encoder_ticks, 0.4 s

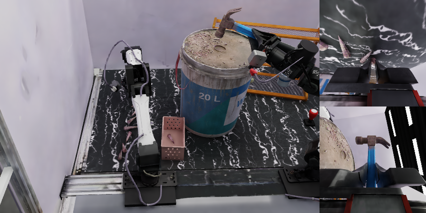R joints 60 54 58 14 10 -89, 221 -49 481, 63 72 29, -15 -26 96, 25. L joints 6 152 140 -75 -4 -109, 527 345 14, 5 7 -100, 90 44 7, 14. Camera -738 297 997, 76 -3 -65, -4 -100 0
2727,2666,2704,2204,2161,1035,25,2122,3776,3639,1193,2003,805,14

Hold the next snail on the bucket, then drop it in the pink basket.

2737,2666,2705,2203,2172,1032,0,2120,3679,3624,1157,2004,815,0
